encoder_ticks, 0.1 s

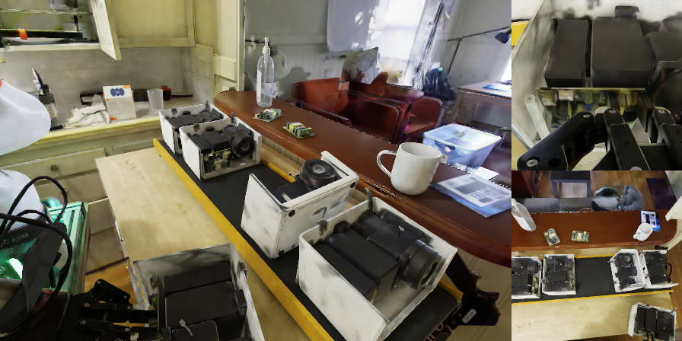R joints -44 0 -33 -162 96 121 19, 259 -319 82, 89 -5 -46, -5 -100 2, 24. Camera 313 -607 496, 32 81 -49, 94 -35 3
1542,2047,1672,209,3136,3423,2264,24

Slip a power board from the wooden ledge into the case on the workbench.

1546,2066,1676,221,3138,3421,2263,0
